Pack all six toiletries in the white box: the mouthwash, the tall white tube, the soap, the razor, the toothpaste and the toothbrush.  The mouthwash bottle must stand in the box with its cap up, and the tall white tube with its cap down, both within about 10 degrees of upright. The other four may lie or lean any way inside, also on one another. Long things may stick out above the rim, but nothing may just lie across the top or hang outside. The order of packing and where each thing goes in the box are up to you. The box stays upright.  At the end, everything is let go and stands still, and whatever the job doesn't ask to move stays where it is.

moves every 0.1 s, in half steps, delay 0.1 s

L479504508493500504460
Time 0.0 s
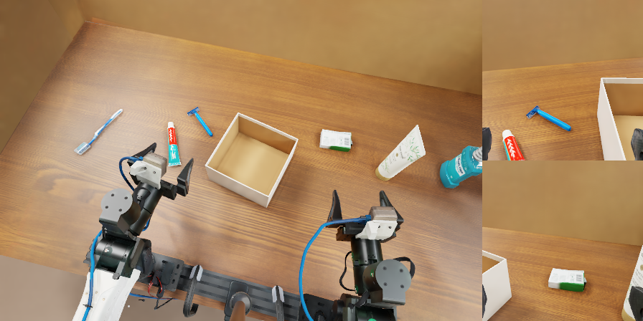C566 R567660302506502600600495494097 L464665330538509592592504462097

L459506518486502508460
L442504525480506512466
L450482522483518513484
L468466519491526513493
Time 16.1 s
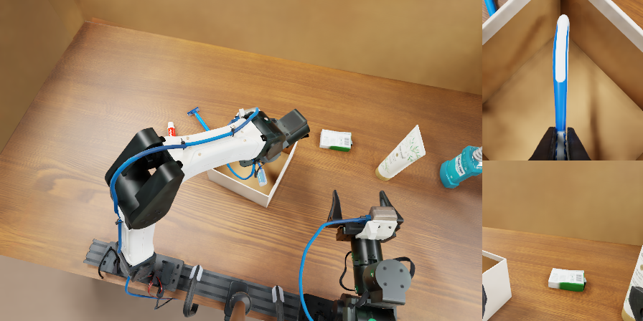C566 R567660302506502600600495494097 L510691342485588545595501530009

L483554490495500505500
L488548495
L488550493495500505500
L485548492495500505500
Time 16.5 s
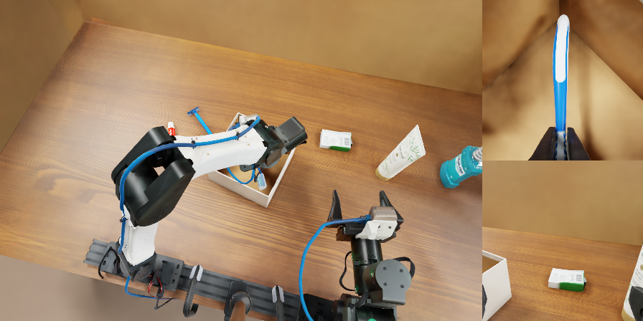C566 R567660302506502600600495494097 L510697342484588545595502530009

L483536492
L483532492
L485532492
L485534492497500505500
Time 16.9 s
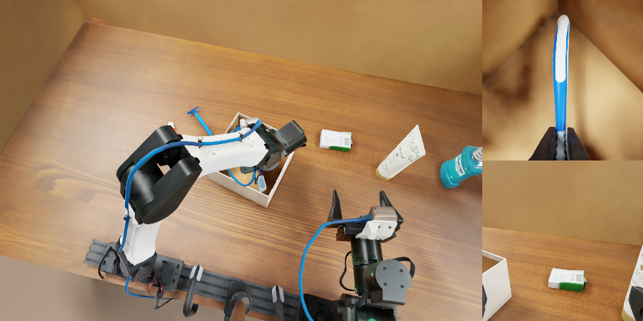C566 R567660302506502600600495494097 L510700342485588545595501530009

L483536492495500505500
L483536492495500505500
L483530492
L483524490
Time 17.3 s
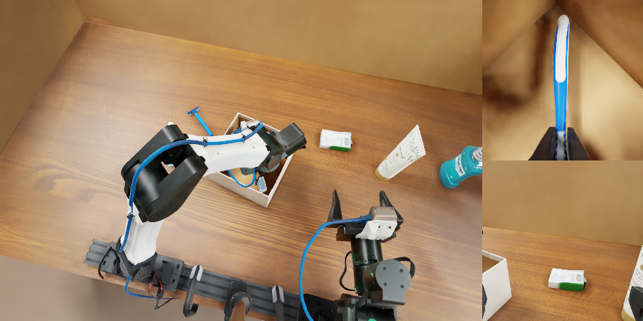C566 R567660302506502600600495494097 L510703342484588545595502530009

L483518490
L483518492
L488512493
L495506495
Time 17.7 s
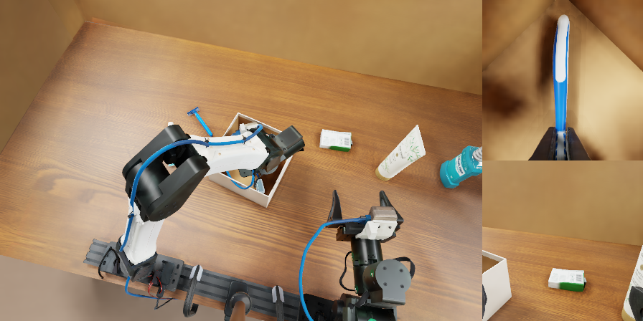C566 R567660302506502600600495494097 L509705341483588544595504530009

L498504499
hold
hold
L498502499500500500514
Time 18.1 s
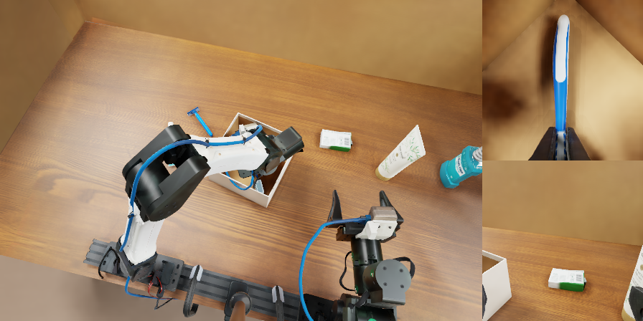C566 R567660302506502600600495494097 L509705341482588544595504530009

L498502501500500500513
L498500501500500500508
hold
hold
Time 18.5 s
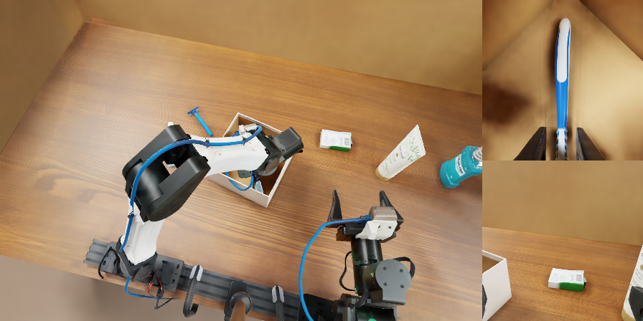C566 R567660302506502600600495494097 L508706341482588543595504530022

hold
L505482505
L509466510
L515438515
L522416519505500495500
L519402517506500492500
L518390514507500490500
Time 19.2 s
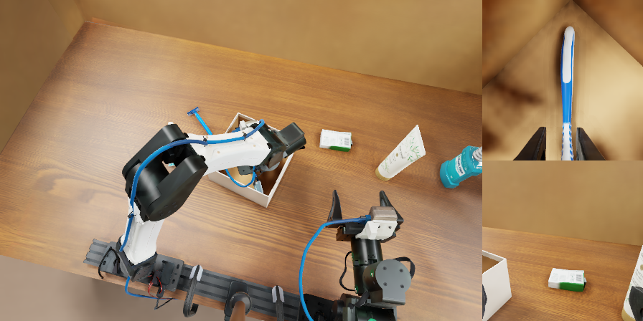C566 R567660302506502600600495494097 L508700341478589540595510530022

L512372520506496486500
L506362527508492483500
L485372542507486481500
L467388551505484480500
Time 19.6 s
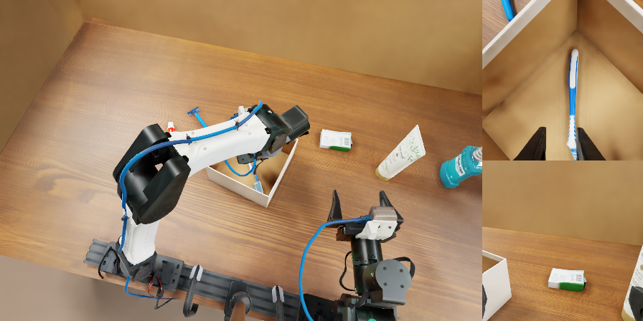C566 R567660302506502600600495494097 L506684344477589540594509533022

L451416555503484482500
L447434556502486485500
L448444552500488485500
L470452535503494487500
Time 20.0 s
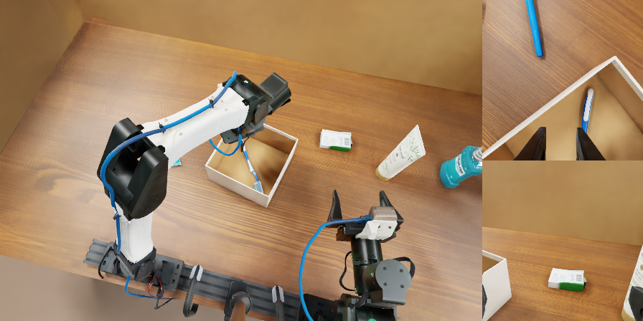C566 R567660302506502600600495494097 L495678353476590536590506544022

L471462537503494487500
L466472541503494487500
L452478551503490487500
L470476542503494489500
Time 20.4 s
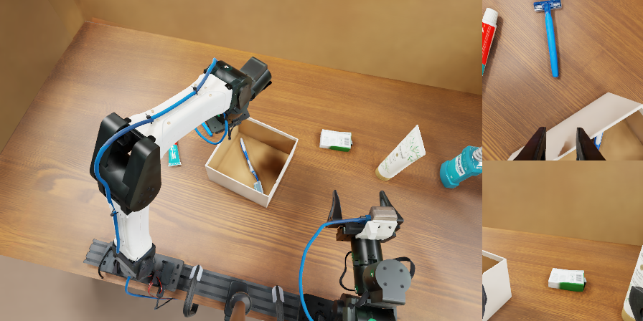C566 R567660302506502600600495494097 L486678359476592532587505550022

L480488533502496491500
L490498532502498491500
L488506532502496491500
L485512529500496494500
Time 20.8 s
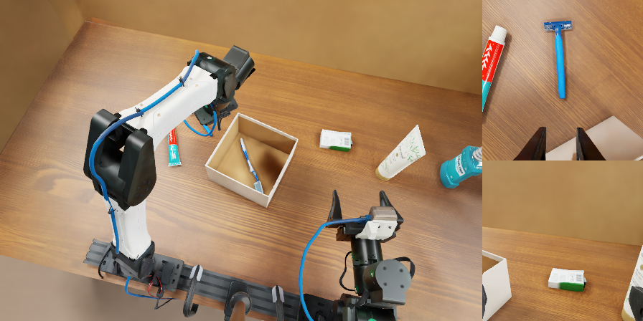C566 R567660302506502600600495494097 L481678364477592532585503553022

L493508519
L497510513499498496500
L497512511
L497514511
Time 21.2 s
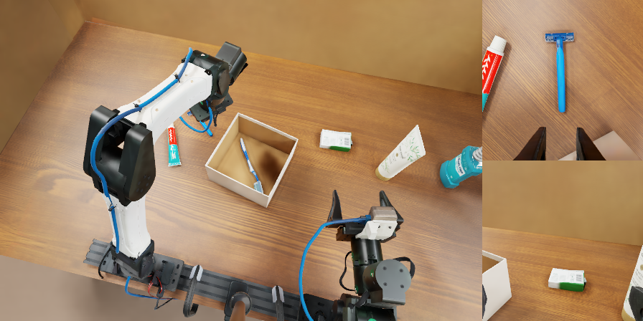C566 R567660302506502600600495494097 L479680367477592532584502555022

L494514510497498497500
L495516505
L495516505497498497500
L497514505
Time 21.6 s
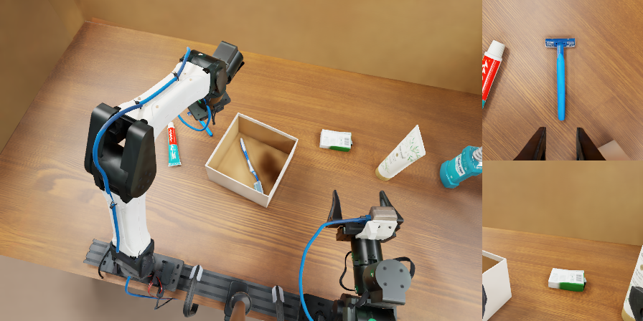C566 R567660302506502600600495494097 L478681369478592532583501556022

L498512501
L501510498
L503508497
L503506497
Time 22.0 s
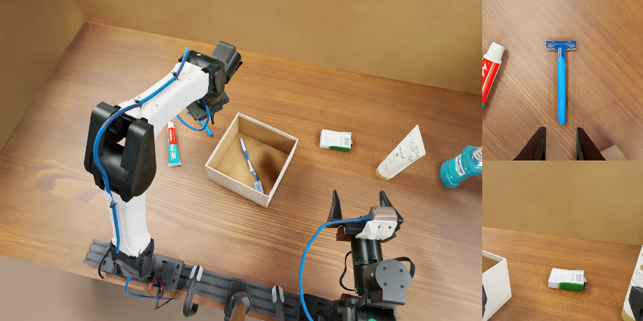C566 R567660302506502600600495494097 L477682369478592531583501556022

L503506497
L503506497
L504504499
hold
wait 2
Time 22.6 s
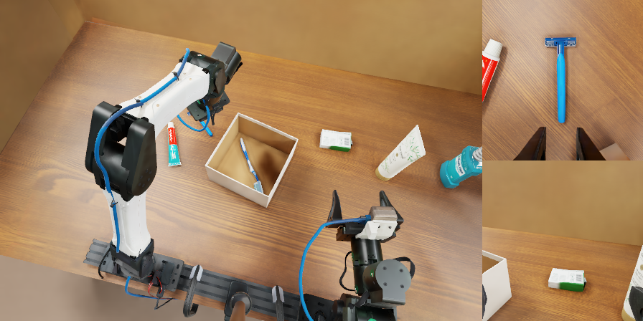C566 R567660302506502600600495494097 L477683369478593530583501556022

hold
hold
L493514510500498500520
L485530519500498500520
L474552526498498501509
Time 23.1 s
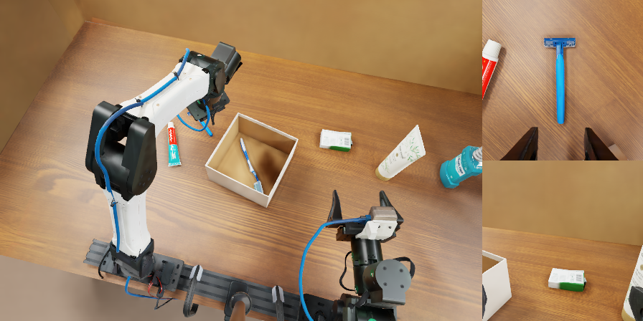C566 R567660302506502600600495494097 L477684371479593531582500557041

L467570524
L477554513
L483552505
L488546510
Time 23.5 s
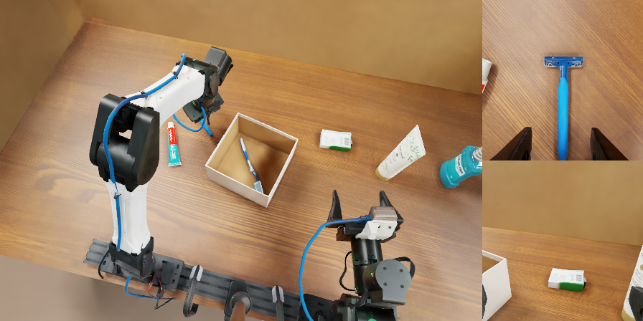C566 R567660302506502600600495494097 L473694375478593530582500558041

L488550508
L485550504
L490540503
L494532502498500501500
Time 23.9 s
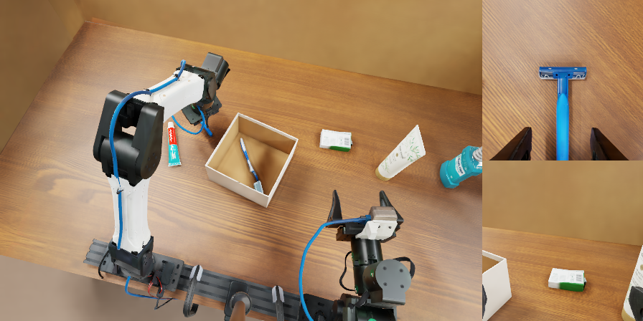C566 R567660302506502600600495494097 L471701378478593530582501557041

L494526502
L496522499
L496520499
L496520501
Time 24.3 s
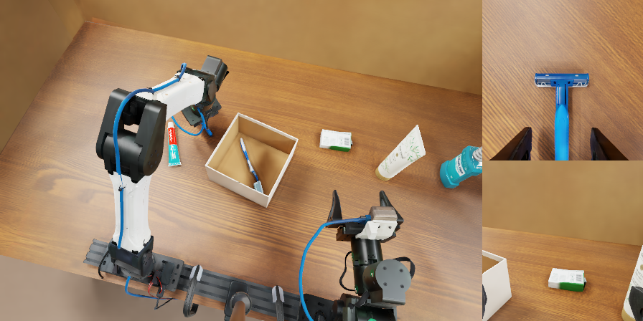C566 R567660302506502600600495494097 L471704378478593530582500558041

L496522501
L496522501
L498516501
L498510499
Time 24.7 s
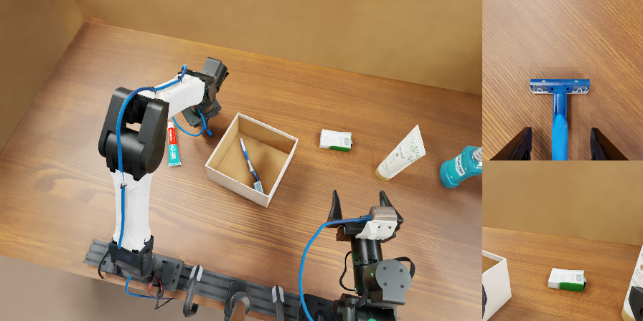C566 R567660302506502600600495494097 L470707379478593530582501558041

L499504498
hold
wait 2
L499502498500500500495
L499502498500500500495
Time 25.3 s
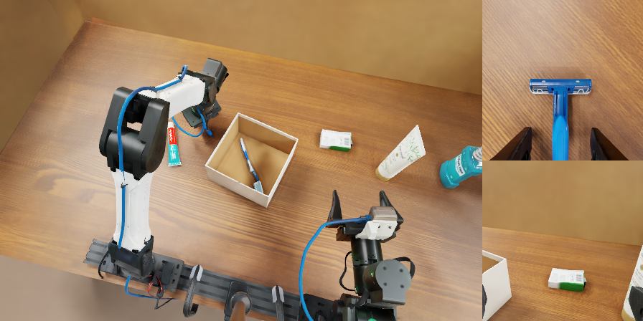C566 R567660302506502600600495494097 L470707379478593529582501557039

L499502498500500500490
L498502499501500502490
L498500501500500500490
L499500498500500500490
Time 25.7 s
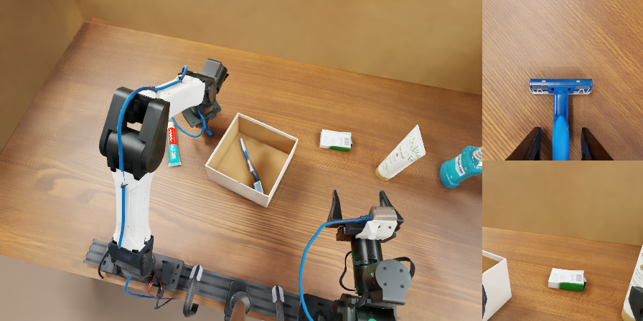C566 R567660302506502600600495494097 L470707379478593529582501557025

L500500500500500500490
L500500500500500500490
L501498502500500500491
L500498500500500500493
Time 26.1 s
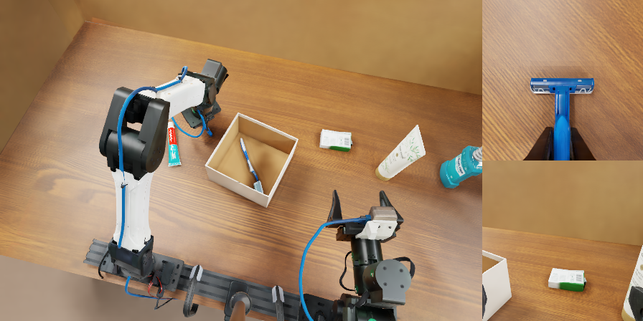C566 R567660302506502600600495494097 L470708379478593529582501557010

L501498502500500500495
L501498502500500500495
L501498502500500500495
L501498502500500500505
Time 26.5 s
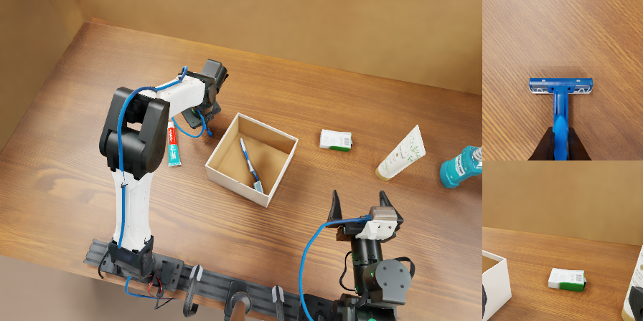C566 R567660302506502600600495494097 L470708379478593529582501557010

L502480508
L504460515
L506430521
L507408523508502498500
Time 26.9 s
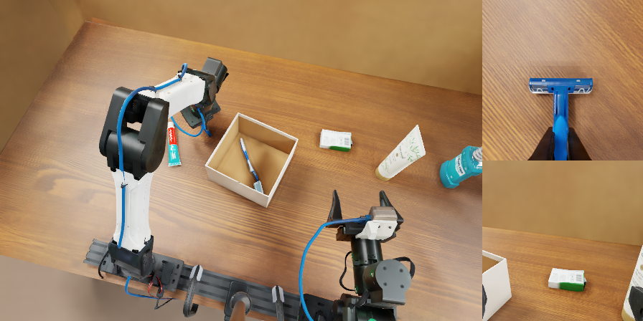C566 R567660302506502600600495494097 L470704379477594527582504557010

L503386503508506498500
L501360489508510498500
L516342477513514496500
L533340470517518493500
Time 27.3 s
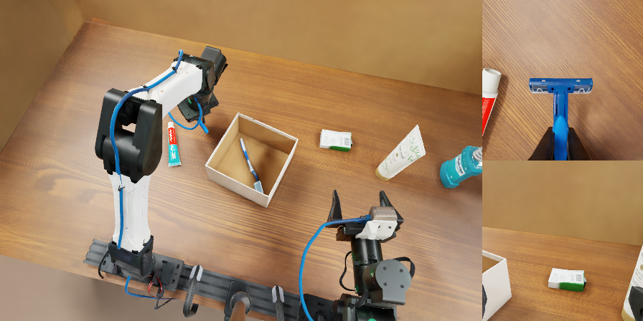C566 R567660302506502600600495494097 L468691375476594523583509554010

L548374457515518496500
L564406453512518499500
L562430454510516499500
L559442452511512501500
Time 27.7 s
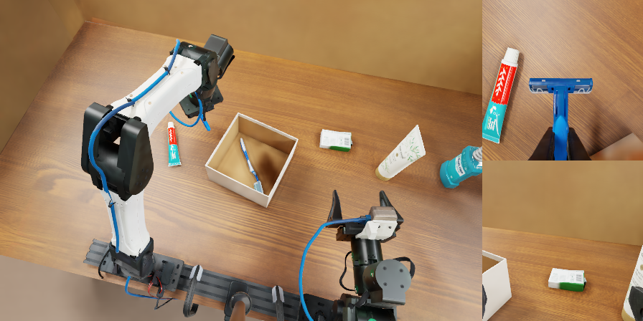C566 R567660302506502600600495494097 L476678365478594525589509544010

L559444450511508503500
L561448443512508505500
L545454462513504503500
L544456465513502503500
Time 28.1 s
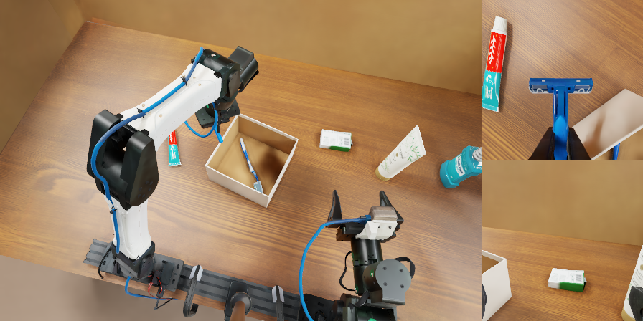C566 R567660302506502600600495494097 L486676356477594525592513536010

L549456459512502505500
L558456455512504505500
L550462471515502502500
L539474477511500503500
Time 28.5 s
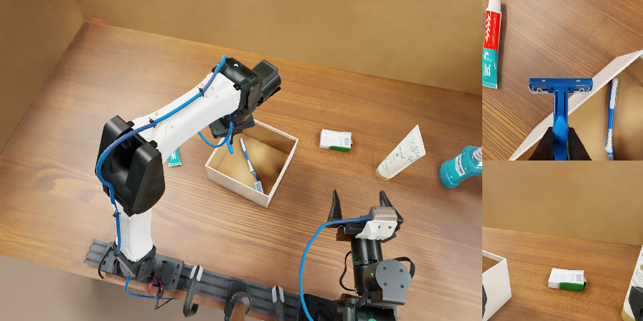C566 R567660302506502600600495494097 L494673347474593527593517531010

L535480478508500506500
L536482480508502506500
L538488479508502506500
L526488489507500504500
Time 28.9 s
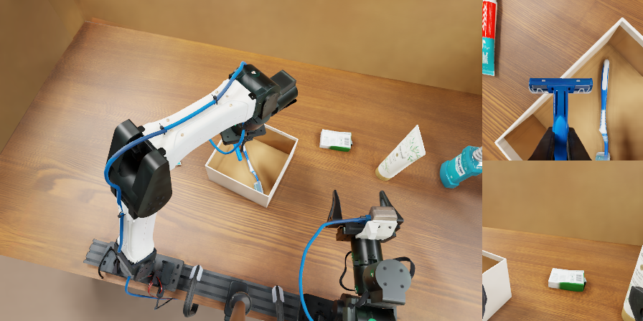C566 R567660302506502600600495494097 L499672342471592527593521529010

L523486493507498504500
L519486495507498504500
L521488492507500502500
L521488492507500502500
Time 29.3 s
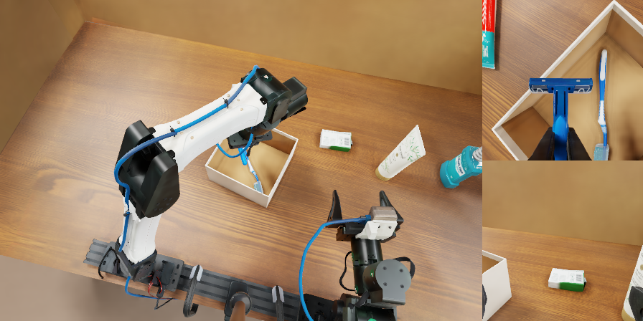C566 R567660302506502600600495494097 L501672340469591526593524528010

L521488492507500502500
L521488492507502502500
L517488495507500502500
L513488501508500500500
